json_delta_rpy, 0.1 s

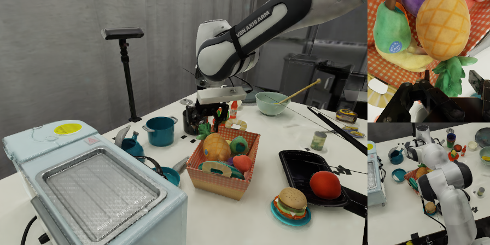R 717 -9 116, 0 0 -100, 59 81 0, 67. Camera 362 545 502, 56 -68 -47, -77 -64 1

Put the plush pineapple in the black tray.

{"arm": {"grip": 0.30}}
